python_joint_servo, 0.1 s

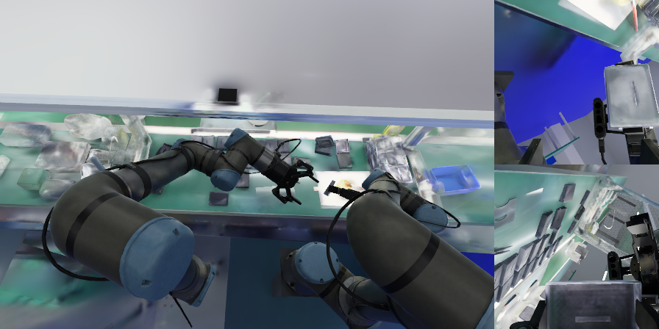R joints -133 -88 -136 -107 159 87, 248 -324 202, 38 91 -18, -41 34 85, 77. L joints -113 -90 -131 -54 25 -48, 217 -246 226, -35 -83 -44, 62 -56 55, 88. Camera -135 -45 1023, 49 1 -87, 4 -100 1
right.servo_j([-2.322, -1.531, -2.372, -1.860, 2.775, 1.519])
right.gripper.move(0.077)
left.servo_j([-1.964, -1.577, -2.278, -0.943, 0.445, -0.834])
left.gripper.move(0.088)

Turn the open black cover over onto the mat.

right.gripper.move(0.067)
left.servo_j([-1.964, -1.775, -2.180, -0.858, 0.334, -0.871])
